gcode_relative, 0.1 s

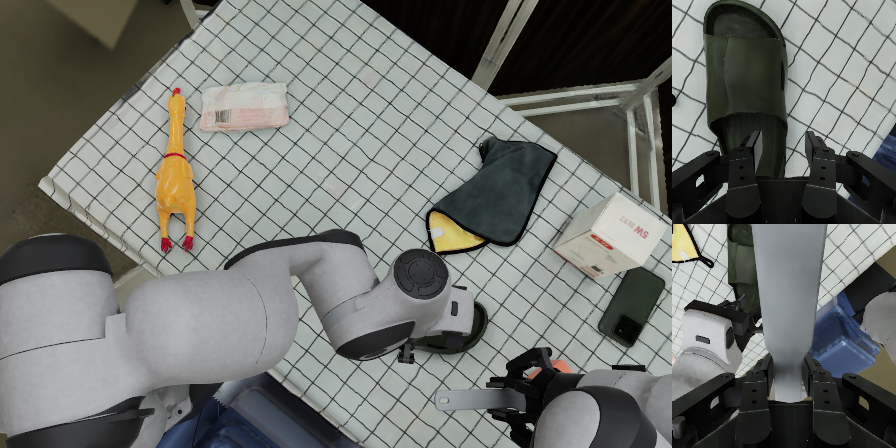R 343 -186 383, -26 37 -89, -76 -65 -5, 26. L 358 -57 117, -11 -16 -98, -84 -52 17, 40. Camera 243 7 1237, 16 13 -98, 64 -77 0

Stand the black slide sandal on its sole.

T1 G91 G1 X0.0 Y0.0 Z0.0 A0.0 B0.0 C0.0 S0.4
T2 G91 G1 X-0.6 Y-0.1 Z-2.0 A0.0 B0.0 C0.0 S39.9
